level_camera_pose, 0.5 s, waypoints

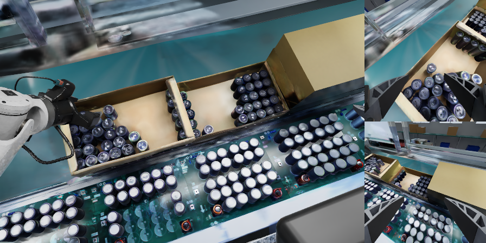R 462 492 316, -55 56 62, 75 1 66, 89. L -273 569 340, 20 79 57, 86 13 -49, 90. Camera 834, 0 89 46, 100 0 0
R616623329445556562575501566089 L432642335520579557586513451090

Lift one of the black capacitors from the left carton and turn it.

L440650341516585551585514449090
